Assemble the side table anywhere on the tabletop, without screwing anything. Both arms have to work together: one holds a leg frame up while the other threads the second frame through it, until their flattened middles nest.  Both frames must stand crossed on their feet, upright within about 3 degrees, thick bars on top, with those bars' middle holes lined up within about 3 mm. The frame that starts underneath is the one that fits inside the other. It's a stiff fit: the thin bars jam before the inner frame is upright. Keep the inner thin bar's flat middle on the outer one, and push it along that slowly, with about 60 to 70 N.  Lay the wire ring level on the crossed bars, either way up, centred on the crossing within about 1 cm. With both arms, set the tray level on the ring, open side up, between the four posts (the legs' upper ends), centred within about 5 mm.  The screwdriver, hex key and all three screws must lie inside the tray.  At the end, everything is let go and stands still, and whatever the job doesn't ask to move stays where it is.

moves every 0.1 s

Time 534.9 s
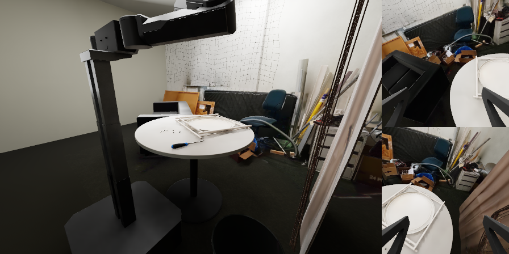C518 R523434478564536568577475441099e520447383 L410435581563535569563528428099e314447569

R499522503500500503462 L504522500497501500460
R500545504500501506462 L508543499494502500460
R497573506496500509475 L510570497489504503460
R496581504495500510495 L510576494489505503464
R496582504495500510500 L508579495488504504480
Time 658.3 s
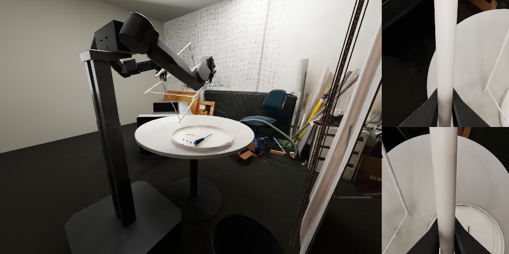C518 R539509559517590540585506448015e514496469 L439506618523589539585501447015e356473585

R510510473483505501490 L520525497485504510490
R506519475485506505490 L517527499486504511490e530483505
R504522476485506505490 L514531500485503511490e531480504
R502527477486506507490 L514530502488503513490
R504527477487506507490 L516535500487503512490
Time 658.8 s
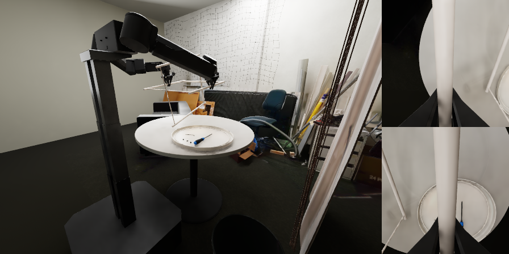C518 R541521545507599514579503439015e524478462 L448519616510599513578501438015e370469587

R504532477488505507490 L515542497488503512490
R503537479489505507490e500496503 L512546498489502511490e541497496
R501532485492504505490e499497504 L506541499492501509490e533494497
R499526491493502503490 L501530502496500509490
R500513499497501501490 L501517505498499505490
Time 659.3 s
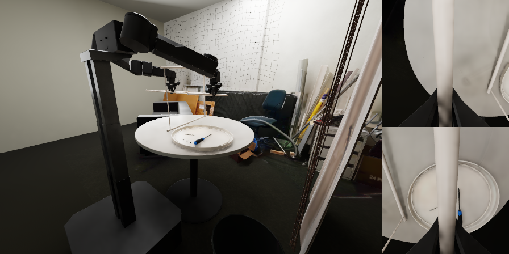C518 R542536536497600499575501434015e525476462 L455535613499600499574500432015e385469585

R497512500 L497515505498498504490
R495514500498500502490e499493507 L495517503498498505490e513493498
R495515498497501502490e499490508 L494519501497498505490e514492498
R498505498497500499490 L495510502500499505490
R501496504 L499501505
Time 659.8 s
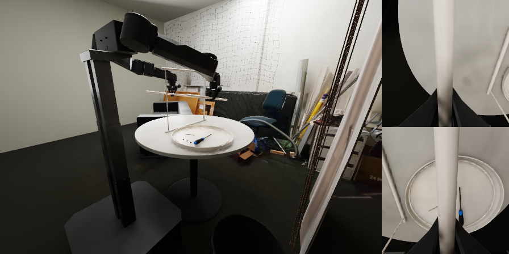C518 R541542535494600496574502433015e524475464 L455541612495600496573501432015e389468585

R500495504 L497499506
R500495504 L496500505
R500495504 L496500505
R500495504 L496501505
R500495504 L496501504
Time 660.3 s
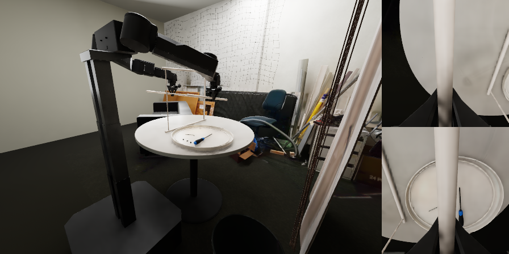C518 R542542535495600497574502433015e524475464 L455540613495600496573501432015e390468584

R499496504 L496501504
R499496504 L496501504
R499498503 L496501503
R500498501 L497501502
R500499500
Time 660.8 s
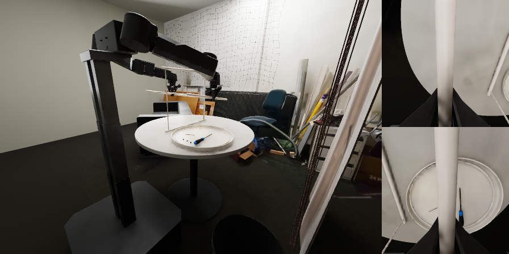C518 R542541536495600497574501433015e524474465 L454541613494600497574502433015e390467584

hold
R500501500 L499503500
R500503500 L499504500
R500505500 L499506500
R499507500e500492505 L499508500e505495499
R499506499499500501528e500491505 L498507500e505495499
R500504496497499500528 L499502499
R501509494498500500524 L501501498
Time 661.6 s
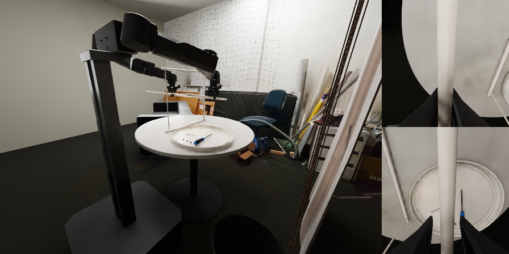C518 R542539538495600499574503433038e524471466 L454542614495600496575502434016e391466584

R499513492498500500506 L501502497
R498514492 L501502497
R499515491497501500500 L501502497
R499512492 L501502497
R488509478499501499500 L501502497
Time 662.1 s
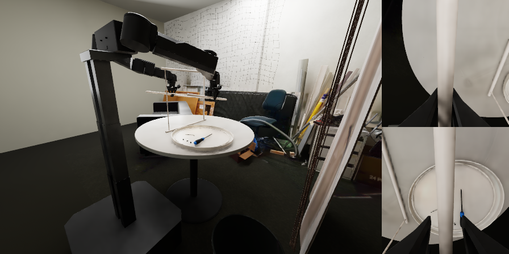C518 R542540538495600499574503433041e524471466 L454542615494600496575502434016e391466584

R477503466501502498500 L501502497
R464499453503498498500 L501502497
R457497450504497498500e515495448 L501502497
R447496452504495499500e511494454 L501502497e505492499
R446496450502495498500 L501501498e505490499
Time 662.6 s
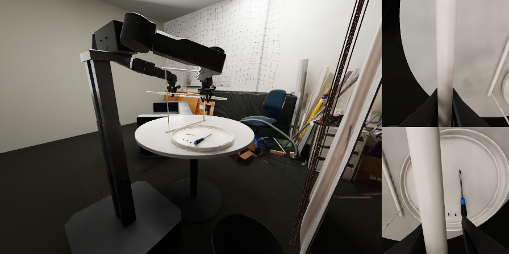C518 R525541516502600503571501430041e530472444 L454543614495600496575501434015e391465584

R449494453504496497500
R446499450503496499500
R456500459503496500485
R466499469503496500485
R480501481501499501506
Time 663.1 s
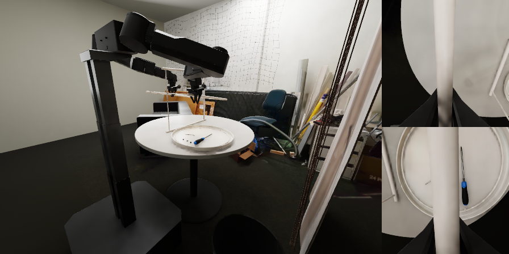C518 R507540498507599509573501432028e531475432 L454542614494600497574502433015e392464584

R487502490499499502516 Le503493500
R495503494499500501511 L498502500e503494500
R495503495 L498501501
R495503495 L498502500
R495503495 L499502500
R495503495
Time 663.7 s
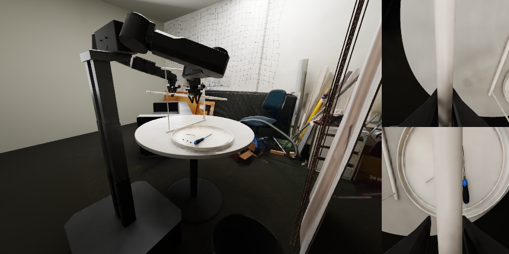C518 R506540498507599509573502431041e531476431 L454542614495600496574502433015e393462584

R495503495498499502460 L499502500500500501527
R495503495498499502460 L499501500500500500527
R500500500500500500500 L500500500500500500524
R500500500500500500517 L500500500500500500506
R499500500500500500517
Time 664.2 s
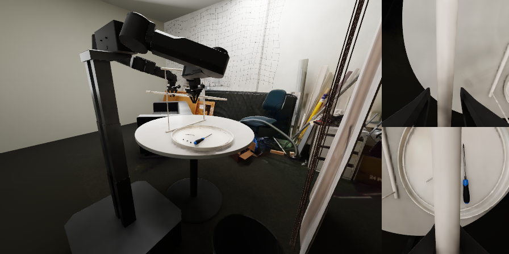C518 R506540498506599509573502432019e531476431 L454542614494600498575503434041e393462584

R499500500500500500515
hold
hold
hold
R500500499500500500473
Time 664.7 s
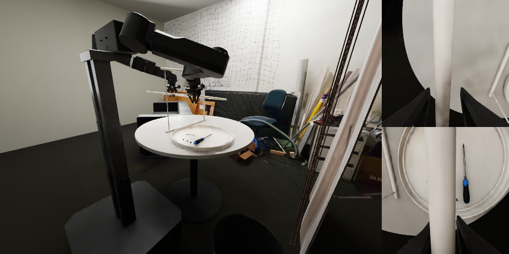C518 R506540498506599509573502432027e531476431 L454542614494600497575503434041e393462584

R500500499500500500473
R500501499499500500485
R500501500500500500489
R500500499500500500489
R500501499499500500489
L488499487501502497500
L475499475502503495500
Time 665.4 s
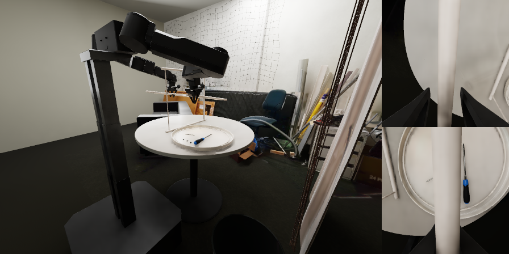C518 R506540498506599509574502432012e531476431 L452543613496600500576503435041e389462585

L460498456501505495500
L458497448501504496500
L460497438500505496500
L458499437500505496500
L459498440500505496500
